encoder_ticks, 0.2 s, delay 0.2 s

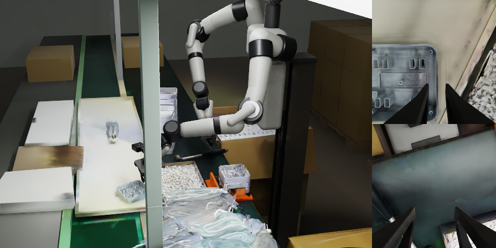R joints -66 24 -112 -99 -21 1 -42, 212 -18 97, -21 9 -97, 28 96 3, 44. L joints -16 28 -22 -83 -23 31 -61, 524 179 78, 17 -37 -91, -91 -41 0, 19. Camera 679 1745 944, -18 -91 -38, -98 20 0
1298,2317,771,922,1813,2059,1565,44,1864,2361,1803,1107,1790,2398,1350,19

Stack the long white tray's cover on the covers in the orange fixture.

1290,2334,758,944,1742,1985,1569,45,1865,2360,1803,1108,1790,2398,1351,20
